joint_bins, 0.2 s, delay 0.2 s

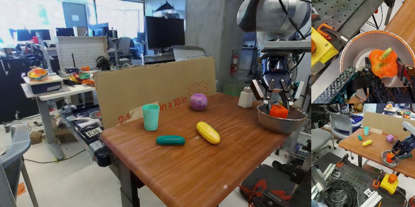R joints 6 43 -35 -103 36 95 3, 456 -132 49, -42 50 -76, 77 64 -1, 41. Camera 275 431 253, 76 -55 -35, -59 -81 -1

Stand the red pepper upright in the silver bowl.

128 128 128 128 128 128 128 191
